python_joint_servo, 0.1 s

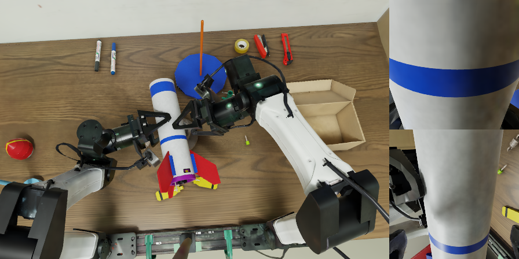R joints 17 93 76 -58 -60 15, 277 -18 234, -13 87 -48, 8 -47 -88, 84. L joints -13 92 27 66 63 89, 304 33 210, 26 -96 -1, 0 1 -100, 69. Camera 54 -25 835, 34 -2 -94, -7 -100 0
right.servo_j([0.293, 1.631, 1.334, -1.006, -1.050, 0.260])
right.gripper.move(0.084)
left.servo_j([-0.223, 1.603, 0.477, 1.154, 1.097, 1.553])
left.gripper.move(0.069)

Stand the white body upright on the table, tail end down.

right.servo_j([0.343, 1.623, 1.279, -0.891, -1.033, 0.345])
left.gripper.move(0.028)
